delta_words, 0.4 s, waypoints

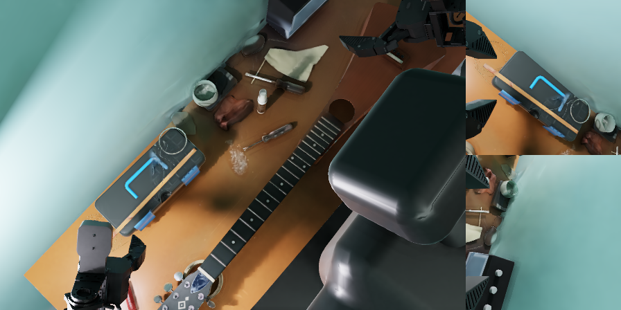R 217 840 479, -77 57 30, 38 2 93, 108. L -221 906 46, -10 88 45, 98 16 -8, 56. Camera 1117, 0 97 23, 100 0 0

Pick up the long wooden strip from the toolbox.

L left 5 down 20 away 29 tipnear 14 cw 16 tipleft 2 close 17
